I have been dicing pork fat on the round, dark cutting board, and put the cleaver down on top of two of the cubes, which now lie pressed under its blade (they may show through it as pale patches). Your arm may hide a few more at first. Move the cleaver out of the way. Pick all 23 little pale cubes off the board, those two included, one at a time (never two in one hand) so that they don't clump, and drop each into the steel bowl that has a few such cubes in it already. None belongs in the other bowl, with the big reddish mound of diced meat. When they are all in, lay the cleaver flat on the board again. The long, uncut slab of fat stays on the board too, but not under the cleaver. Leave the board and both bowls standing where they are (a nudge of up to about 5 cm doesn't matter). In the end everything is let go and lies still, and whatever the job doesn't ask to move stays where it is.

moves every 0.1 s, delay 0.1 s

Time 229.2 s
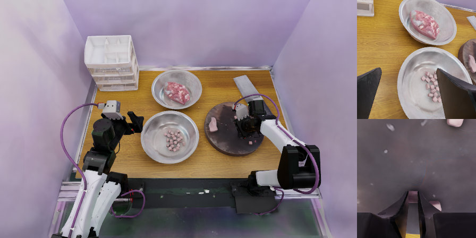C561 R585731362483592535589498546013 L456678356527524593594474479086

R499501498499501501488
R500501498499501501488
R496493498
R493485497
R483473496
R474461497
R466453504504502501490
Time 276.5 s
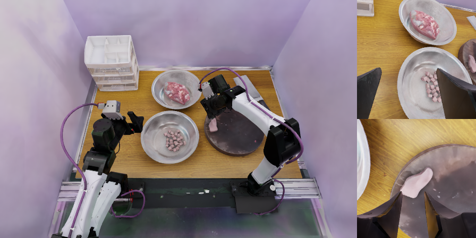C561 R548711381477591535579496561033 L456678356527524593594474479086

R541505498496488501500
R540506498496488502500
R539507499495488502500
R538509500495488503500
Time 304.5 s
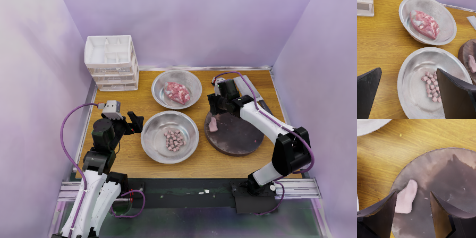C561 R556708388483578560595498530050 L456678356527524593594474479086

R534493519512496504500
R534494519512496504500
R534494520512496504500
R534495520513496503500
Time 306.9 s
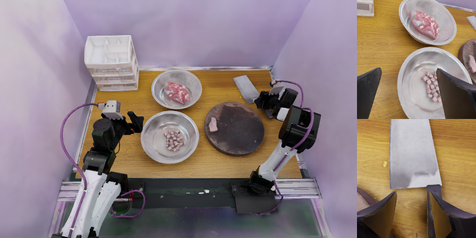C561 R623726416481546587598507518050 L456678356527524593594474479086

R510491512508495497500
R511491513508495497500
R512494510507496497500
R511495509506496497500
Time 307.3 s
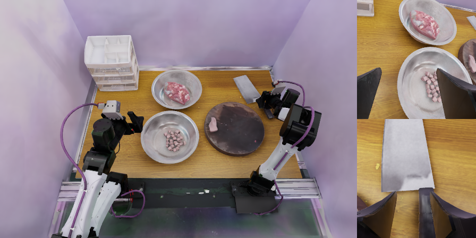C561 R625727418480544588598506519050 L456678356527524593594474479086

R509494508506496497500
R509493509506496497500
R509493509506496497500
R507492508506496497500
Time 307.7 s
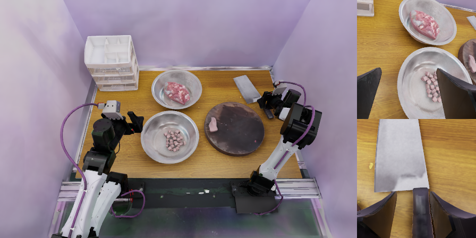C561 R628729419481543588598506519050 L456678356527524593594474479086

R505491507505496497500
R503490506505496497500
R502489506505496497500
R502491505505496498500
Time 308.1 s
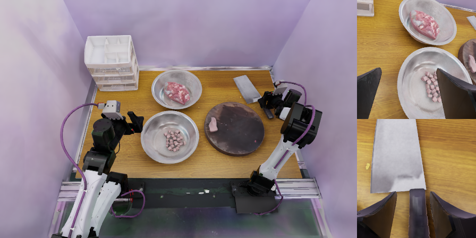C561 R629729419481543588598506519050 L456678356527524593594474479086

R502491504505496498500
R502492504504497498500
R502494503503498498500
R500497502
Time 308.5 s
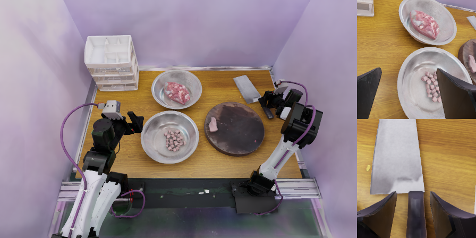C561 R630728420479541589598504521050 L456678356527524593594474479086

hold
hold
hold
hold
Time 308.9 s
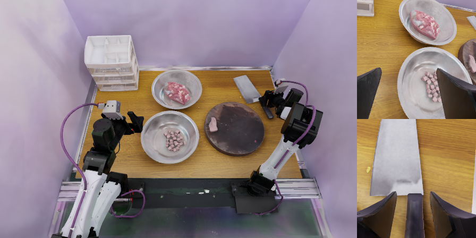C561 R630727421478539589597502523050 L456678356527524593594474479086

hold
R502506497500503501500
R504511495500506501500
R503517495499505501500
R502523493498505501500
R501525493497504502500
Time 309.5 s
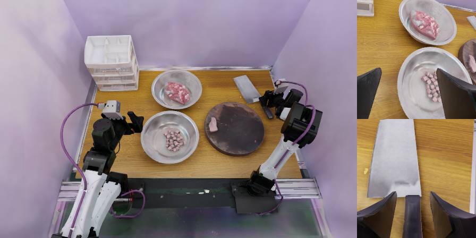C561 R630727421480537591598500522050 L456678356527524593594474479086

R501524492497504502500
R501518493497504502500
R501515493497504502500
R501515493497504502500
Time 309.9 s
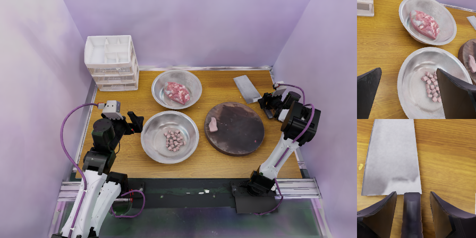C561 R630732421480537591598500521050 L456678356527524593594474479086

R500518492497504502500
R500519492496504503500
R499519491496504503500
R500514492496504503500
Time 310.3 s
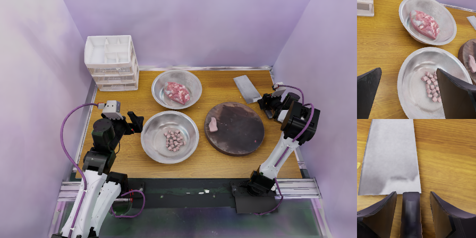C561 R630734421480537591598500521050 L456678356527524593594474479086

R500511492497504502500
R500510492497504502500
R500510492496504502500
R499511492496504503500
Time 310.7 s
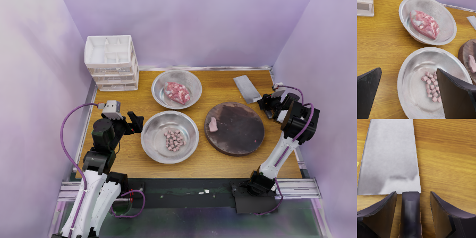C561 R631734421481537591598500521050 L456678356527524593594474479086

R499510493496503503500
R499506495498502502500
R500502498
hold
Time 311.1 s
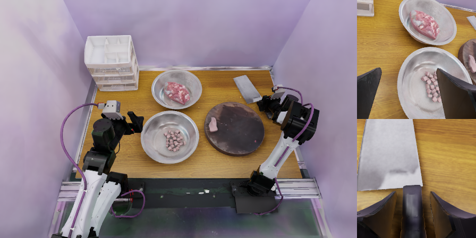C561 R631737420483539590598502518050 L456678356527524593594474479086

hold
hold
R500500500500500500460
R500500500500500500460
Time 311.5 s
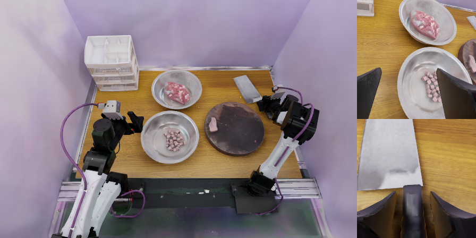C561 R631737419483539590598503518045 L456678356527524593594474479086

R500500500500500500461
R500500500500500500471
R500500500500500500471
R500500500500500500471
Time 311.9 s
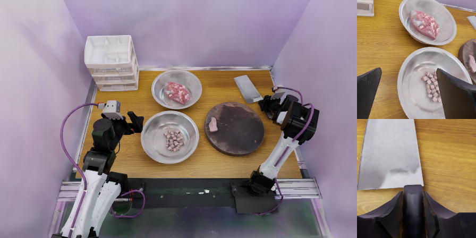C561 R631737419483539590598503518030 L456678356527524593594474479086

R500495500
R500490500
R500481500
R500472501501500500490
R500459500502500500490
R500445502505499500490
R501432505508499499490
R502422508511499498490
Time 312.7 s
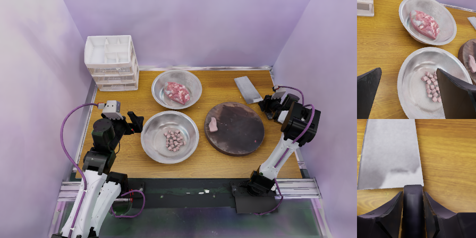C561 R630735417482544588598507516030 L456678356527524593594474479086

R503428511512498497490
R504423513514498496490
R504418515515498496490
R505424516516498496490
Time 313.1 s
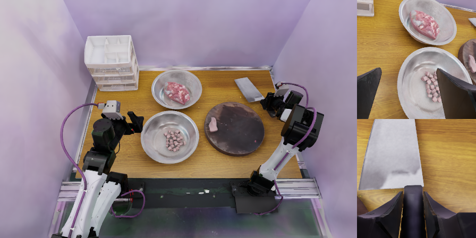C561 R629729415482546587598509515030 L456678356527524593594474479086

R506426519517498495490
R506431521518498494490
R506437520517497494490
R506439519516497494490
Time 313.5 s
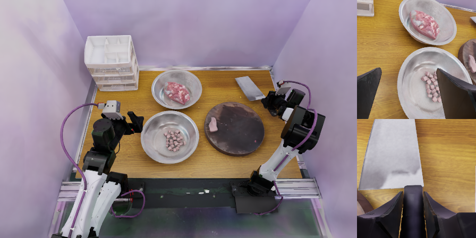C561 R629725414483546587598510514030 L456678356527524593594474479086

R506438520517497494490
R505441519517497494490
R503451515514497495490
R500469509510497497490
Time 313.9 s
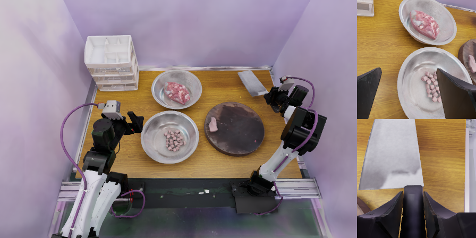C561 R631715418484539591599506515030 L456678356527524593594474479086

R498490505505497499490
R498505500
R499511499
R500512498497501501490
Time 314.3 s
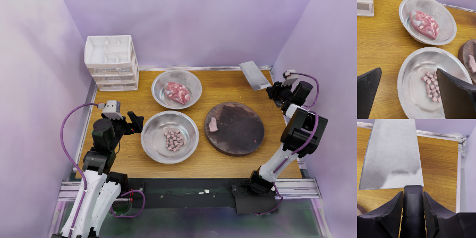C561 R630706420482531593598502519030 L456678356527524593594474479086

R501512499497501501490
R501512499497501501490
R501512499497501501490
R501511499497501501490
R501510498
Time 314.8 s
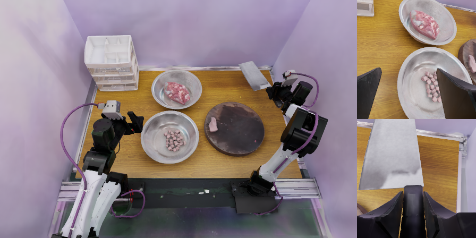C561 R630707420481532593598502519030 L456678356527524593594474479086

R501507498
R501504498
R501504498
R501503498
R501503498
R500503498
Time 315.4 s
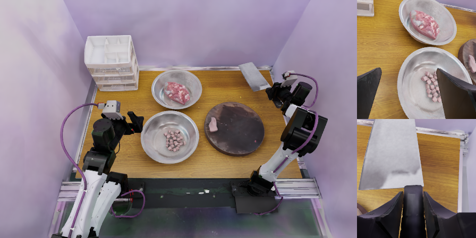C561 R631708420481532593598503519030 L456678356527524593594474479086

R500503499
R499503499
R499503499
R499503499
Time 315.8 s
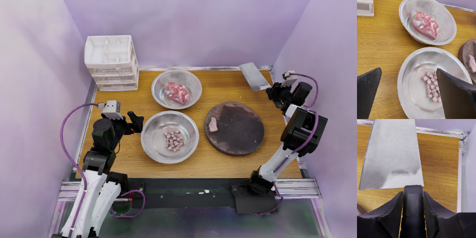C561 R631708420482533593598503518030 L456678356527524593594474479086

R499502499
R499502499
hold
hold
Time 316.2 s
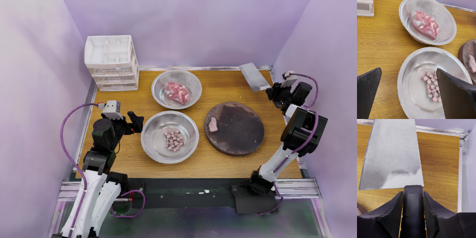C561 R631709420482533593598503518030 L456678356527524593594474479086

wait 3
R497500494500499500490
R494500487500497500490
R491499478500494499490
R488492473502492498490
R484482467504489498490
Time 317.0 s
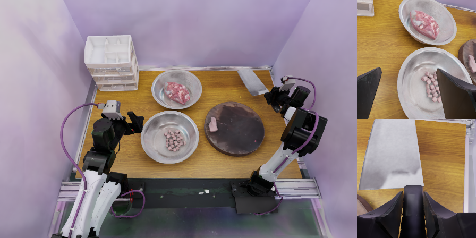C561 R630715415481538591598507518030 L456678356527524593594474479086

R480474465506486497490
R476472463507484497490
R475476462506483498490
R473483460505483499490
